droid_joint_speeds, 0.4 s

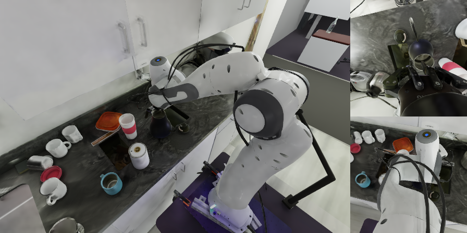R joints 16 -9 -20 -133 -15 133 10, 518 -73 195, 13 -15 -98, 13 98 -13, 34. Camera -20 357 862, 49 -47 -73, -69 -72 0

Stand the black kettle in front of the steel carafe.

[-0.02, 0.00, 0.02, 0.01, 0.02, -0.01, -0.03, 0.62]
